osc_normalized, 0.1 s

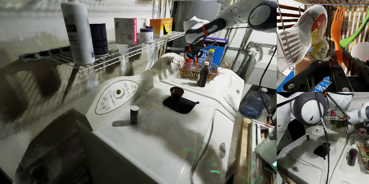R 536 -501 150, -28 -33 -90, 91 22 -36, 15. Camera 287 661 505, 49 -69 -53, -80 -59 3

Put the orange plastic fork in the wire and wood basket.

[-0.001, -0.024, -0.089, 0.004, 0.018, 0.054, 1.00]
